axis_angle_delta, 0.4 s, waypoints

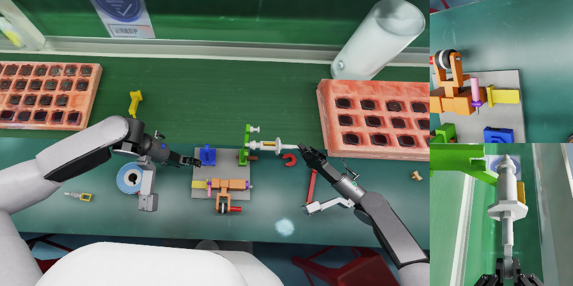R 371 -292 172, 71 70 0, 0 -1 100, 10. L 312 63 130, 2 -39 -92, 9 92 -39, 70. Camera 142 -32 841, 33 1 -94, 4 -100 0

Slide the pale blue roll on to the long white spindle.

right gripper: 0.0
left position: -2.8 11.3 -3.2; rotation: 0.64 -0.17 -0.75 27.0; gripper: 7.0
